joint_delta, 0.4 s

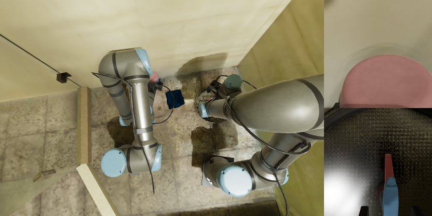R joints -72 -120 -135 -17 90 -40, 427 -253 76, -1 0 -100, 85 -53 0, 45. L joints -77 -162 -134 88 79 6, 539 189 102, 90 1 -44, 1 -100 -1, 87. Camera 101 11 1059, 24 9 -97, 13 -99 -6

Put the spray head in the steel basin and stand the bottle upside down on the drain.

R500648511343500500501 L517506440538486510501
